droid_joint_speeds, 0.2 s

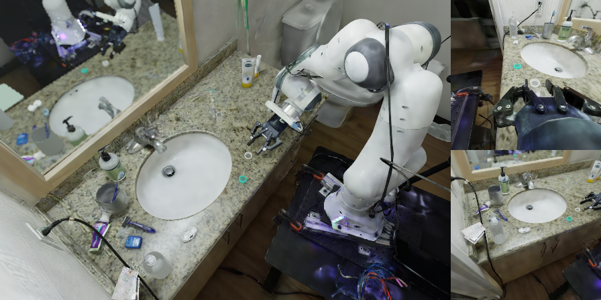R joints -31 16 -4 -144 68 108 19, 408 -27 36, 30 85 -42, 94 -34 0, 51. Camera 209 555 974, 27 -46 -85, -87 -50 0

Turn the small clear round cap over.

[0.03, 0.04, 0.03, 0.00, 0.06, 0.04, -0.04, 0.42]
